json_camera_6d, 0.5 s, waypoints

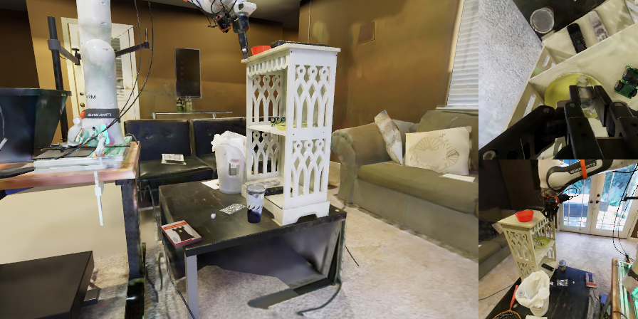R 29 -463 1153, 16 98 8, 16 -10 98, 16. Camera 517, 0 -98 -21
{"arm": {"position": [0.029, -0.463, 1.153], "rotation": [-0.974, 0.142, 0.177, 0.163, -0.104, 0.981], "gripper": 0.016}}

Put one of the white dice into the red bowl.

{"arm": {"position": [0.029, -0.491, 1.166], "rotation": [-0.980, 0.118, 0.161, 0.150, -0.100, 0.984], "gripper": 0.000}}
